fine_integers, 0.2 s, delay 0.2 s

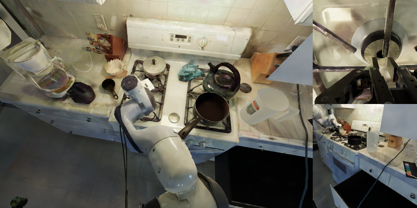R 752 368 15, 31 0 -95, 2 100 0, 21. Camera 331 209 804, 46 8 -89, 17 -99 0
75152,36761,1502,225,28274,-2,2076

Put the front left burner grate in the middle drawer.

74299,36694,3678,202,28281,6,6124
